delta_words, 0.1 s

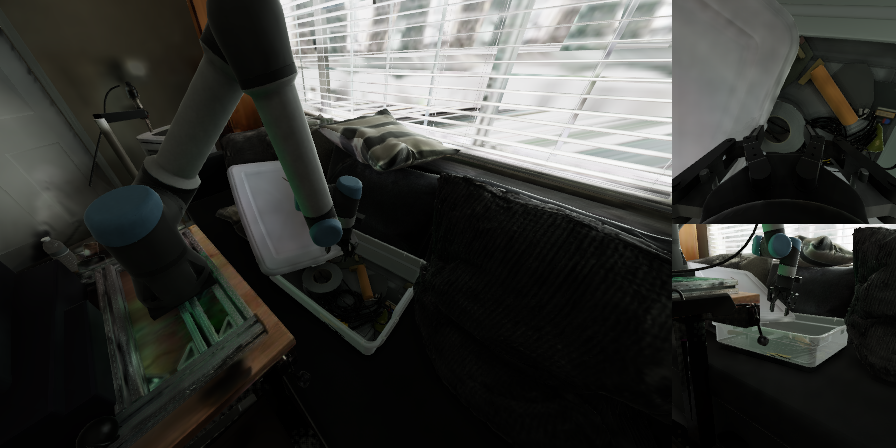R -34 609 612, -19 98 2, 83 18 -52, 60. Camera 905, -4 61 79, 100 6 0

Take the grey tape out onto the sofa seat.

R left 13 down 29 near 74 tipnear 2 cw 24 open 1
